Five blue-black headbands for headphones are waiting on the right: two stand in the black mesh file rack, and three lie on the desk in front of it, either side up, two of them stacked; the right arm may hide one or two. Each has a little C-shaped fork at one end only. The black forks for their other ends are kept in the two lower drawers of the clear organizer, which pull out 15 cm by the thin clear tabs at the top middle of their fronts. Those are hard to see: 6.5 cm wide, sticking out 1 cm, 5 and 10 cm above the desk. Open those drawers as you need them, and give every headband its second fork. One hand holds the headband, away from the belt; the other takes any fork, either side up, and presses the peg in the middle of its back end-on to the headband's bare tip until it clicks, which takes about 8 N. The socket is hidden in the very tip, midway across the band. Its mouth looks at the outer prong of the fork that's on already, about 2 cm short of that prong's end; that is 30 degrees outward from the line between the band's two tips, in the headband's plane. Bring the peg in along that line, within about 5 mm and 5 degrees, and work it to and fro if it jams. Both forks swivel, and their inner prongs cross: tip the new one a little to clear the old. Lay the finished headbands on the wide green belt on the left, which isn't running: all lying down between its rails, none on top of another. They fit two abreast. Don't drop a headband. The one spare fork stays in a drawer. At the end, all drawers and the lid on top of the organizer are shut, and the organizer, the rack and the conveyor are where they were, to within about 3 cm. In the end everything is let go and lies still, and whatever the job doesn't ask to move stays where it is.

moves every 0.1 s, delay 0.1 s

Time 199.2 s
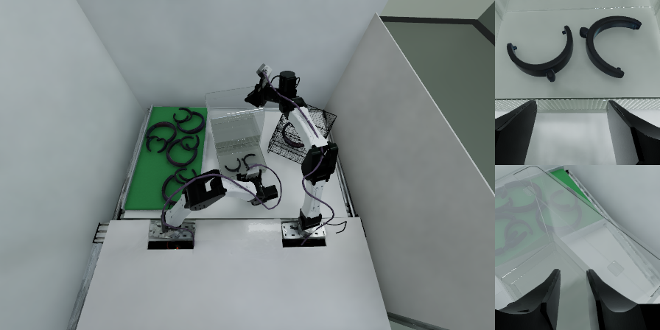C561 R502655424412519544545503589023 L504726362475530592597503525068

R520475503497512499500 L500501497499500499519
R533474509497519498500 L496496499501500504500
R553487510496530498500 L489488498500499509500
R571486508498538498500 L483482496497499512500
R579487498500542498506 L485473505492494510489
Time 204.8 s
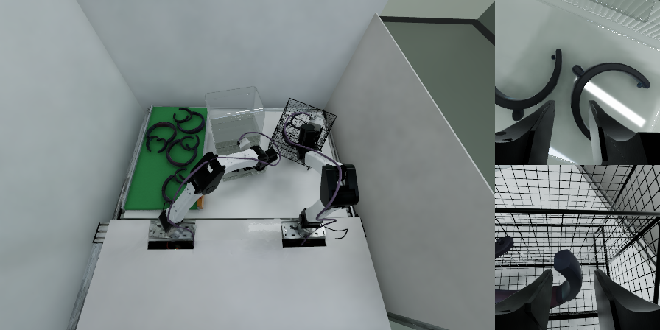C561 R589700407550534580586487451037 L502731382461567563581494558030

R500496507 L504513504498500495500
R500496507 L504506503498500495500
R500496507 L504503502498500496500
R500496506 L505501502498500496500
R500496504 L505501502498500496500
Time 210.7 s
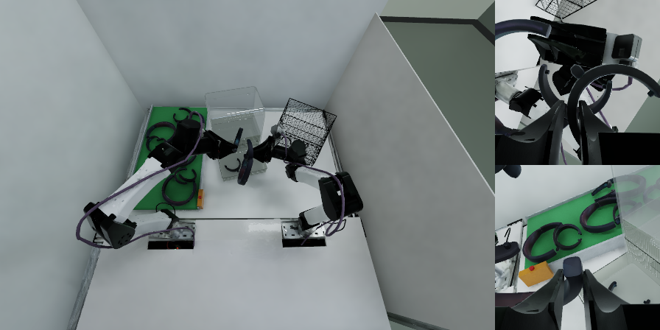C561 R501675365402490517514529595016 L491656357573547549527414543012

R470483499499495501490
R484499501495499499490
R491509503493500498490
R493513503492501498490
R494513503493501498490
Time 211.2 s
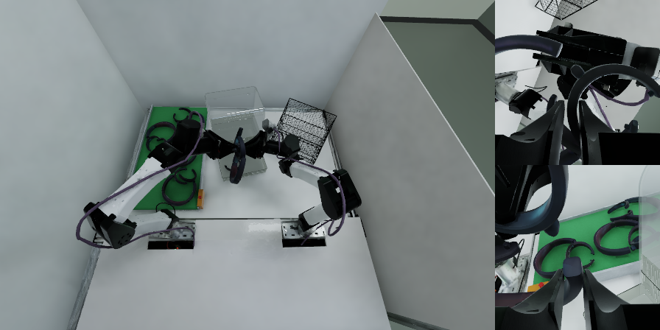C561 R495668364402486512509525597016 L491656357573547549527414543012

R494513503493501498490
R494513503493500498490
R495512502494500498490
R497507501495500498490
hold
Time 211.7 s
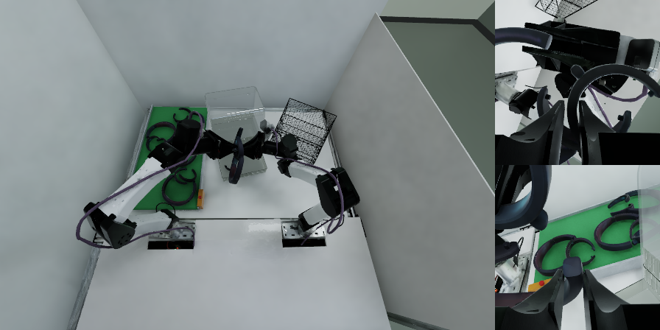C561 R493671365402489514510530595016 L491656357573547549527414543012

R500498499
R500496499
R500495499
R500495499
R500496499
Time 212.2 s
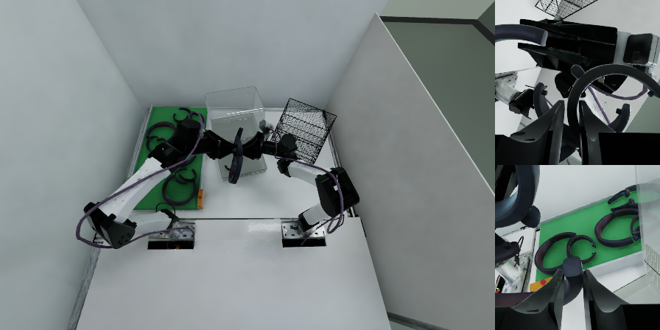C561 R493672365401490514510531594016 L491656357573547549527414543012

R500497498
R501498498
R501498498
R501498499
R501498498
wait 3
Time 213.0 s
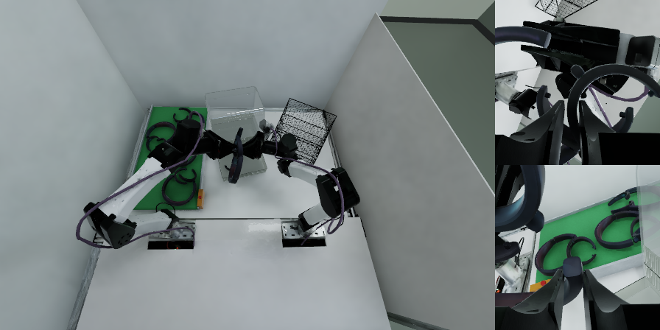C561 R493670365402489514510530595016 L491656357573547549527414543012

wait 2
R497500502501502501490 L500504501502502503490
R494499504503505501490 L501507501504504505490
R491498504503506501490 L501509502505505506490
R490498505504507501490 L501509502506505507490
R492499505504506501490 L500506501505504505490
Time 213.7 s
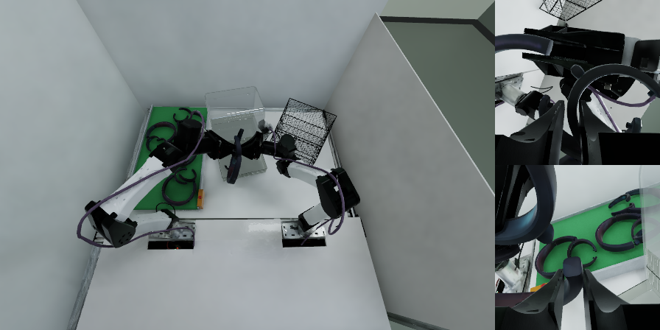C561 R491670364402489515511530595016 L492658358573549548532414539012

R494499504503505501490 L500502500504503504490
R497500504502504501490 L499500499503502502490
R498500504502503500490 L500500500502502502490
R499500504502503500490
R500501504502503500490
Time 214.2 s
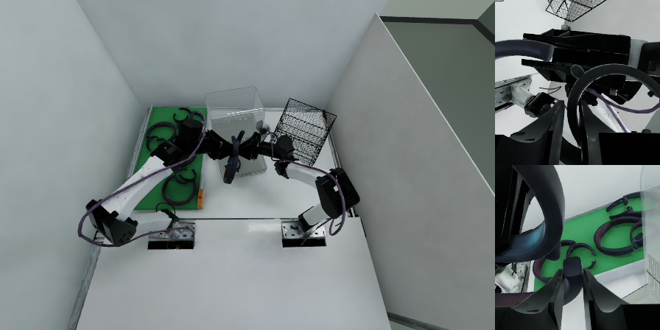C561 R489670364402488517513530595016 L492659358572550548535414536012

R500501504502503500490
R500501504502503500490 L500496500
R500501503502502500490 L500495500
R500501502 L500495500
L500495500
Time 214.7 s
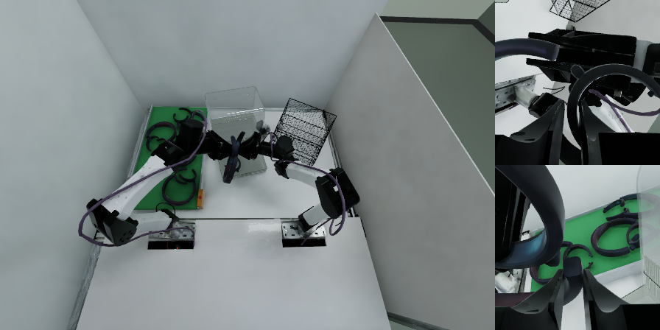C561 R489670365402488518514528595016 L492660358572551547537414536012

L500495500
L500496501
L500497500
hold
hold
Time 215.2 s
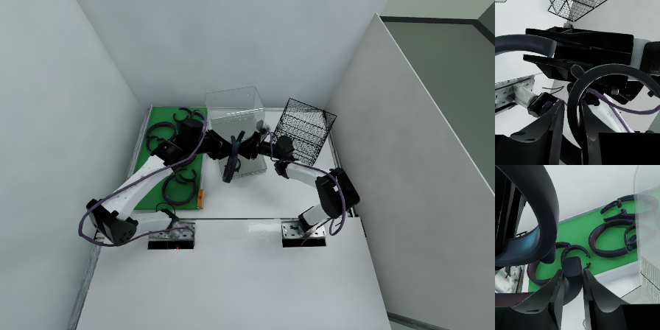C561 R489669365403487519515527595016 L492659358572550547537414535012

hold
R500496497501499501490 L499500502501499500490
R501492496502499501490 L499500503501498500490
R501492495 L499501502
R501492495 L499500502
R501493496 L499500503
R500496497 L499500503
R500498498 L499501503
R500498497 L499501503
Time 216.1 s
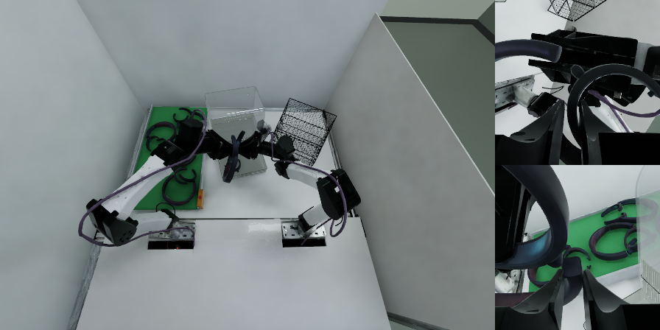C561 R489668365403486519515526595016 L492659358572550548537414535012

R500498498 L499501502
R500498498
R500499498
hold
hold
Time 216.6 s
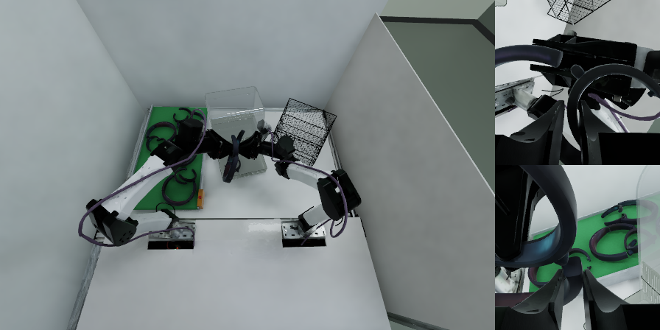C561 R489667364403486519515526595016 L491659358572550549536414535012

hold
hold
hold
hold
hold
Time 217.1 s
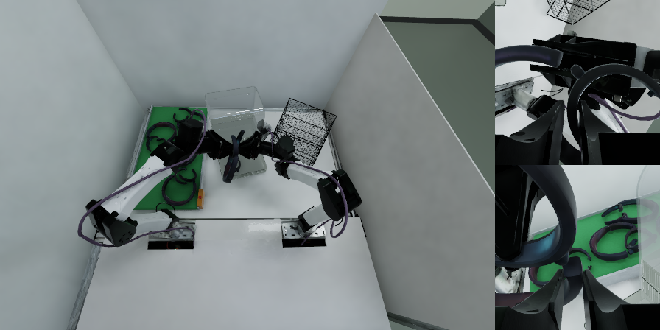C561 R489667364403486519515526595016 L491659358572550549536413535012

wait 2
L500502500
R500499500 L499505499499500502490
R501496500501500501490 L498509499498500503490
R501494500503500502490 L498513499497500503490
R501488499505500503490 L495520501495499505490
R501483499507500504490 L493526502494498507490
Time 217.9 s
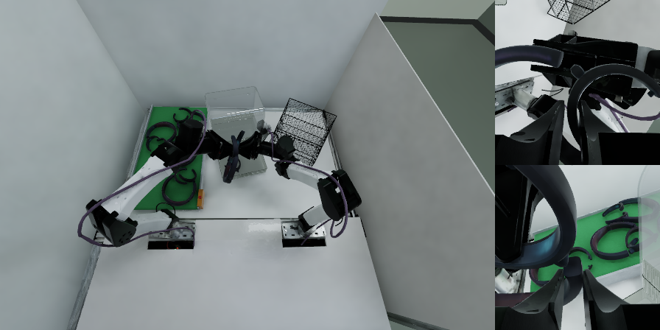C561 R489668364403487518514526595016 L491660358571550549536414535012

R502474496510499506490 L489533504492495510490
R502465492514498508490 L486543505490494513490
R503455488518497511490 L480554504487492517490
R503444484522496513490 L474565505484490521490
R504435479526495515490 L468576505481488525490
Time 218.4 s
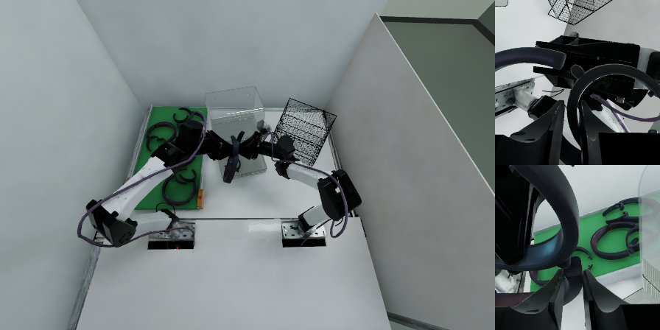C561 R489668364403487518514526595016 L491660358572550549536413535012

R505425475530494518490 L462587505478485530490
R507414468535493520490 L454595504476483534490
R509404463540492522490 L446605502474481538490
R510401461541491523490 L443608501473481540490
R510398459542491524490 L441611500472480541490
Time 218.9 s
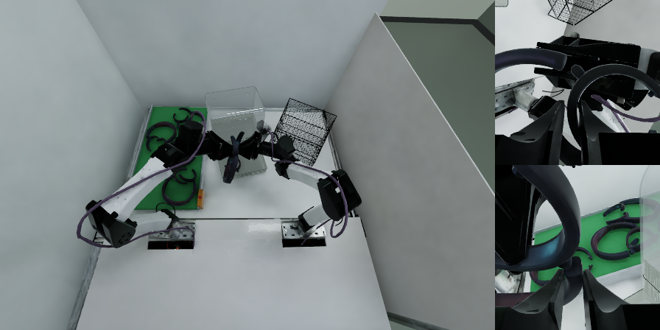C561 R489667364402486517514525596016 L491661358571550550536414535012

R511399460541491524490 L442608499472481540490
R511398460542491524490 L441609499472481541490
R509411466536493521490 L450593500476483535490
R507424473530494518490 L459579502480486529490
R505437480525496515490 L468566503483489524490
R504449487519497512490 L477552504487491518490
R503459490515498510490 L482541504489493514490
R503470494511499507490 L487529503492495511490
R502480497507500505490 L492521502494497507490
R502490501503501503490 L498511502496499504490
R502496502500501501490 L501505502498501502490
R501503503498502500490 L504497501500502499490
R501503503 L503498501
R501502502 L503498502
R501502502 L502498503
R501502502 L502498502
R501502502 L502498503
R501502502 L502498502
R501502502 L502498502
R501502502 L503498502
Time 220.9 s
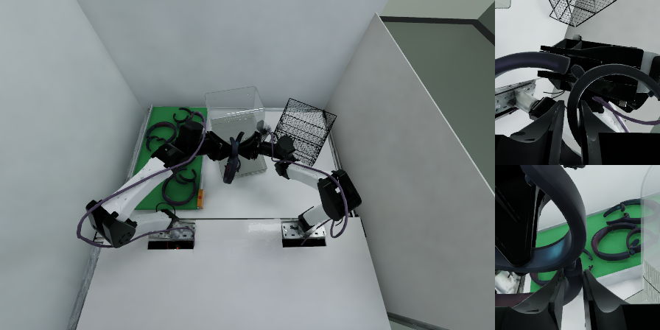C561 R489667364402486517514525596016 L491661358571550550536414535012

R501502502 L503498501
L502497500
L502497500
L501498499
R501501499 L501498498
